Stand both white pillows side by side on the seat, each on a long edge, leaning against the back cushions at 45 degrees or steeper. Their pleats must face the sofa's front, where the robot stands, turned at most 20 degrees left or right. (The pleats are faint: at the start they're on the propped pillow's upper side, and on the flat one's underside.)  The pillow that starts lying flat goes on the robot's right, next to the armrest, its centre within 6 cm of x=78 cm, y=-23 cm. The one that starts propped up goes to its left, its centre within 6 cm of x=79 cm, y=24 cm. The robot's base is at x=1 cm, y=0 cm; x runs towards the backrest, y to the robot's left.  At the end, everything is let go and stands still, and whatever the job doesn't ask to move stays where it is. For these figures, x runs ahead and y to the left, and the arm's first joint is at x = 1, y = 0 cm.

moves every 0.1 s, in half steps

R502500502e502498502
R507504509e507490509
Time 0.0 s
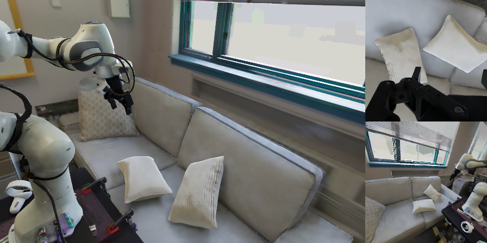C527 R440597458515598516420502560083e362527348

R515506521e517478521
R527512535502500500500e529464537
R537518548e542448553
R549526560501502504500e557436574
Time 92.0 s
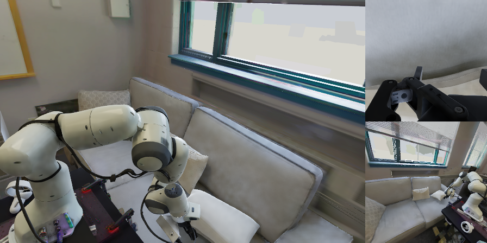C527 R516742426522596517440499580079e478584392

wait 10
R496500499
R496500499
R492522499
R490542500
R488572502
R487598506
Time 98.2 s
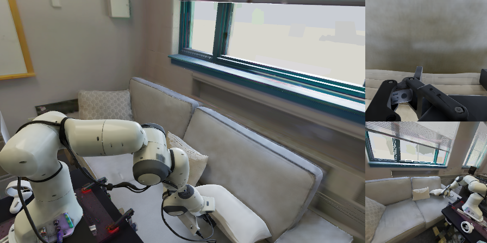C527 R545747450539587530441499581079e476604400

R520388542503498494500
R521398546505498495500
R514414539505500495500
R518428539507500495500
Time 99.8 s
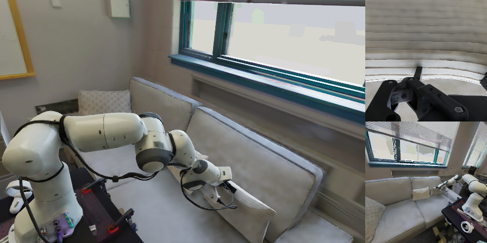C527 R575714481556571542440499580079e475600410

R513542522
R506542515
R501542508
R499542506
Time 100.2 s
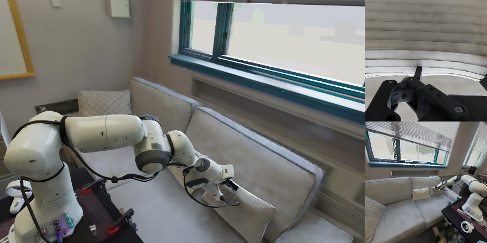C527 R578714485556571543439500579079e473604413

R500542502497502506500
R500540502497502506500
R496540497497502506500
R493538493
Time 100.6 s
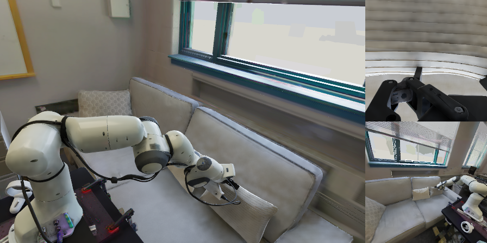C527 R580714487556571543439500579079e472606415

R490538488
R488538486499504506500
R486536484499504506500
R486536484499502506500
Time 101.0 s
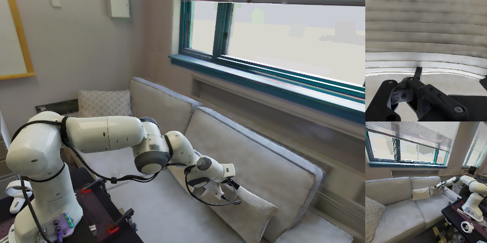C527 R580715487556571543439500579079e472607416

R486536484499502506500
R486536484497502506500
R486536484497502506500
R477530476497502506500
R470524469499502506500
R451508452499502506500
R429492434499502506500
R407472423497502508500
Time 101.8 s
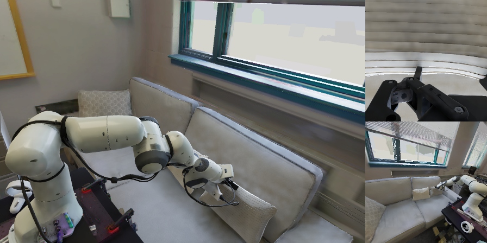C527 R578714485558569543441500581079e473604414

R388452416494500511500
R370428423494498513500
R387438442494496513500
R376426449494498515500
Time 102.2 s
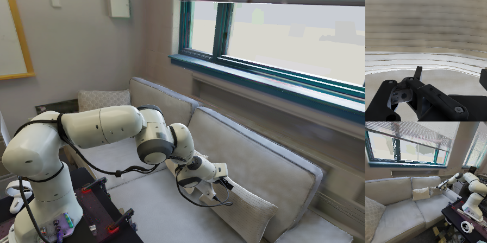C527 R569708479558570542441501581079e476591409

R368416449492500515500
R354404449491500517500
R375424454492500515500
R372418450492500515500
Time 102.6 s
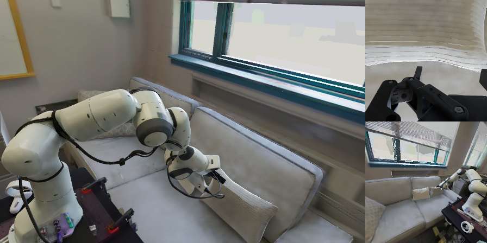C527 R557697477555573541440500580079e475574408

R369412443492502515500
R361406442492502513500
R385428448492502511500e451374490
R383426446490502511500e440374493
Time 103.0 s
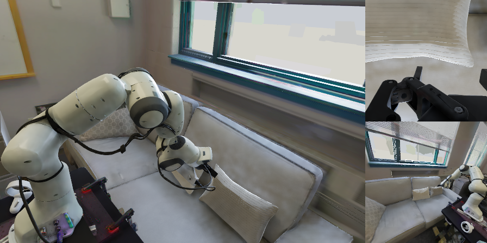C527 R545685475552575540441498581079e470558408

R399440448490502511500
R410448452491502509500
R430464457491502507500
R445480463493502505500
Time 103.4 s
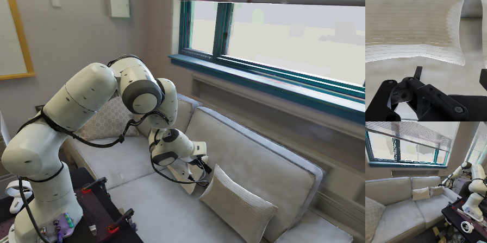C527 R536678473551577539441498581079e465548407

R457490467493500505500
R464498470493500505500
R468500473493500503500
R470500473495502503500
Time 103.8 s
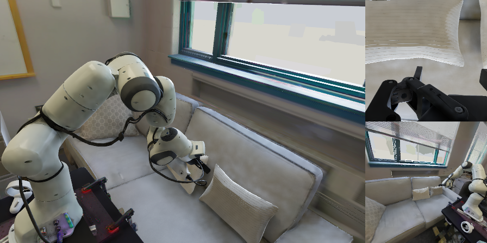C527 R534677471550578538442498581079e464545407

R473498476
R480496483
R490494488
R497496495
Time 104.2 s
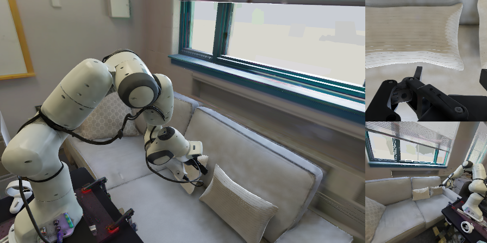C527 R531676468549579536442499582079e462543407

hold
R504502501
R504504503
R503504505
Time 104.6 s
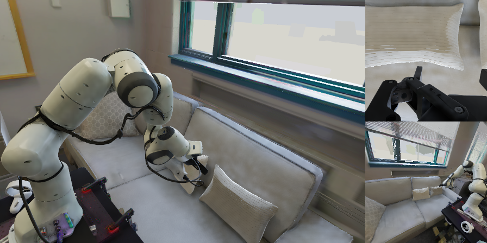C527 R531676468549579536442499582079e462543407

R503504505
R501506504
R502506502
R502506502
R504506503
R504504503
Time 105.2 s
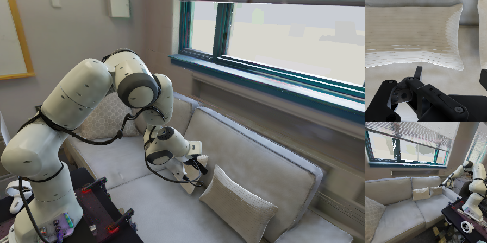C527 R530676468549579536442499581079e462543406

R506502503
R506500503
R506500503
R506500503
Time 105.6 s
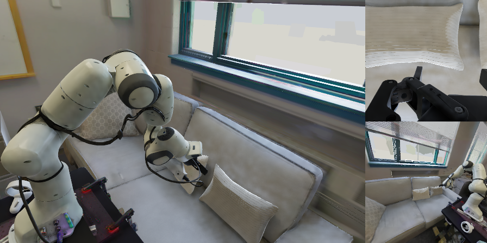C527 R531676468549579536442499581079e463543406

hold
hold
hold
hold
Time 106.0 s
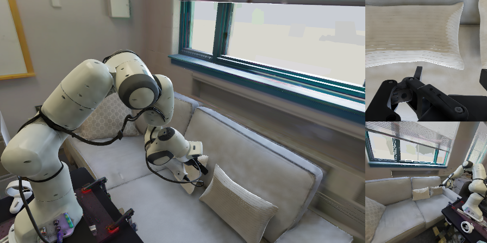C527 R531677468550579536442499582079e463544406

hold
hold
hold
hold
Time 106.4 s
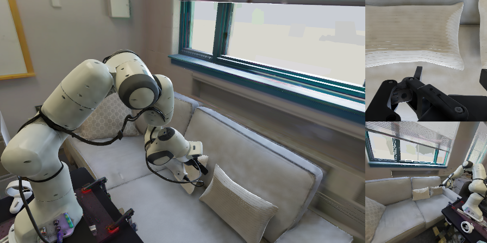C527 R531677468550579536442499582079e463544406

hold
hold
hold
hold
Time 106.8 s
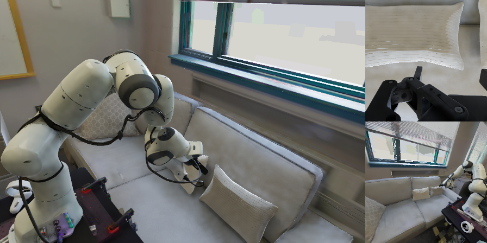C527 R531677468550579536442499582079e463544406

hold
hold
hold
hold
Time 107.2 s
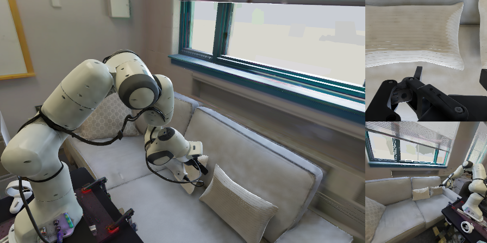C527 R531677468550579536442499582079e463544406

done
